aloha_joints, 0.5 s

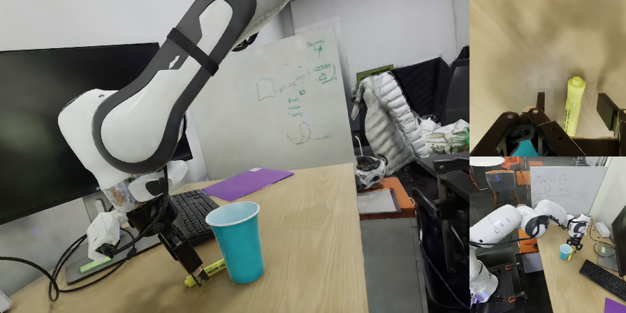R joints 18 67 -8 -63 -1 114 149, 678 125 23, -22 -19 -96, 70 -71 -2, 60. Camera 419 544 294, 30 -94 -17, -94 -26 -22
[0.316, 1.163, -0.136, -1.100, -0.019, 1.995, 2.593, 0.69]

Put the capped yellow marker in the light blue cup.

[0.332, 1.187, -0.165, -1.078, 0.013, 2.022, 2.577, 0.68]
